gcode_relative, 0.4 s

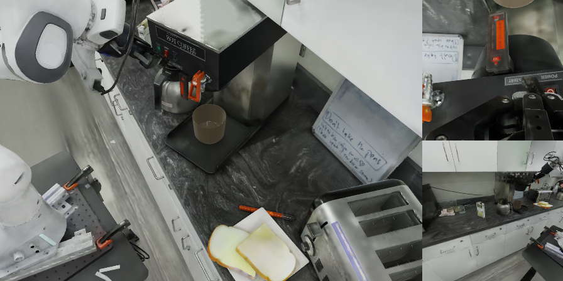R 442 -65 368, 71 -10 -69, 15 99 0, 0. Camera 129 -628 830, 41 50 -77, 77 -63 0

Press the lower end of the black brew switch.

G91 G1 X7.7 Y-7.7 Z-4.7
